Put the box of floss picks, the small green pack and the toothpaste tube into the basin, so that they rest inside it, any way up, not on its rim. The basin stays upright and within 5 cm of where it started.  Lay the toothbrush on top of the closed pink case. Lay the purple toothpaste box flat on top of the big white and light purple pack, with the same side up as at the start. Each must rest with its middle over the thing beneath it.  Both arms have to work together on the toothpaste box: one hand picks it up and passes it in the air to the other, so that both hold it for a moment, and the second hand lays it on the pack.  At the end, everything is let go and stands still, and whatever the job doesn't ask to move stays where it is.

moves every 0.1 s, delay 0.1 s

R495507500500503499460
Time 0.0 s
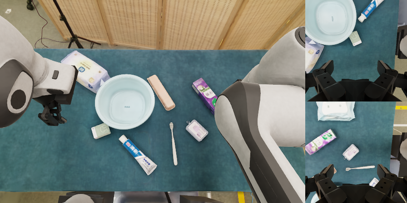C568 R559635296501600499497499400085e552549179 L435635303502600498494498400085e426549186

R491514501500506498460
R482528502500513494460
R478536503499519492467
R476539503498522490476
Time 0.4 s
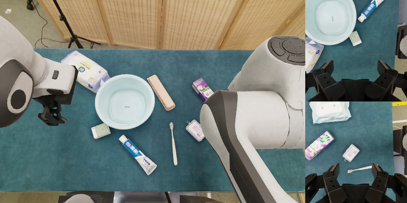C568 R554642296507600497482499402059e550548182 L435635303502600498494498400085e426549186

R478536504497524490485
R480533504496525490494
R480532504495526490500
R481531504494526491500
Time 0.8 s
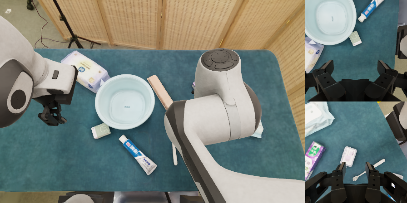C568 R544658296518597487447499415040e545544197 L435635303502600498494498400085e426549186

R481530504493526491500
R480530503492526492500
R479530504492525493500
R479532503491525494500
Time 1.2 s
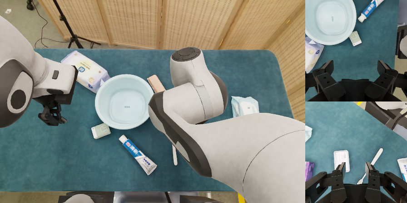C568 R536671296521593469418499443040e546543221 L435635303502600498494498400085e426549186

R479533503490525495500
R478535501490524496500
R478537500490523497500
R483534496493518498500
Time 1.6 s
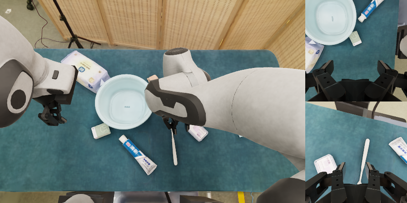C568 R527686296512585450403500477040e551549246 L435635303502600498494498400085e426549186

R488530494495513499500
R494519493498507500500
R497512494
R500505498
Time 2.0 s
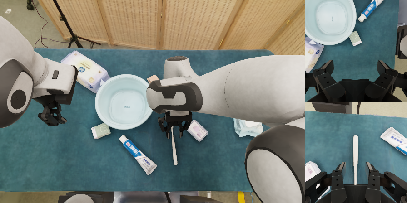C568 R523697294504582442400500493040e554555258 L435635303502600498494498400085e426549186

hold
hold
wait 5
R500509494
R501517488
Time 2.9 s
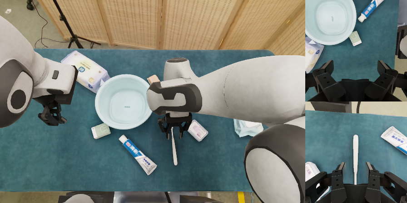C568 R523698293504582443400500493040e554555259 L435635303502600498494498400085e426549186

R502523484
R502521486
R502513492
R501508494
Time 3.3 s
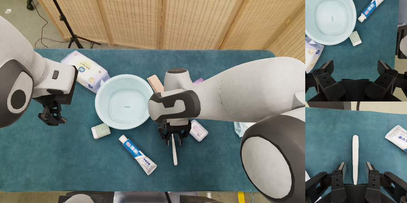C568 R523706287503582442400499493040e554558261 L435635303502600498494498400085e426549186

R501504497500500499460e492500499
R501502498500500499460e491499499
R499500499500500500463
R499500499500500501472
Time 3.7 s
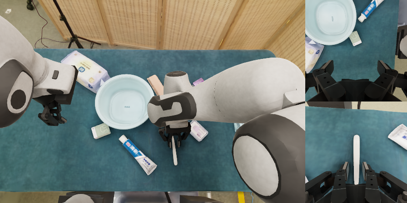C568 R523708286504582442400500493023e552558262 L435635303502600498494498400085e426549186

R501500500500500500481
R499500499500500500490
R499500499500500500491
R500500500500500500491
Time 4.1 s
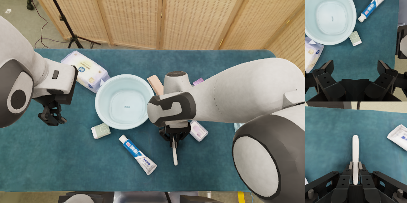C568 R523708286504582442400500493009e552558262 L435635303502600498494498400085e426549186

R501500500500500500491
hold
R501490501 L502509499500498500490
R500480501 L505518497500497500490
R496470519 L508537500501492500493
R491468536 L508549505501488501500
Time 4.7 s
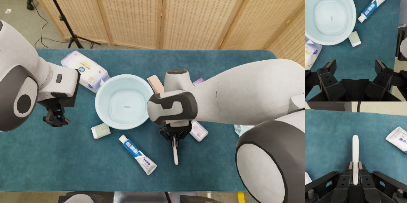C568 R523703288504582443400500493009e552557260 L436640302502600498499498400075e427549188

R487478557 L506556509501486501500
R486488564 L505555510501484501500
R486496568e489531537 L504553505501483501500
R486494568e485533535 L503555499500484501500
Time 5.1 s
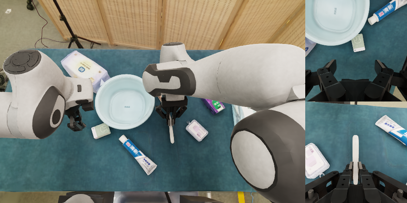C568 R519695311503582443400499493009e551561266 L438663305501600499521499402075e430544200

R484491568 L501557493501488501500
R484491568499501500491 L500558490501490501500
R490502559 L500549492501494501500
R490509550 L501540497
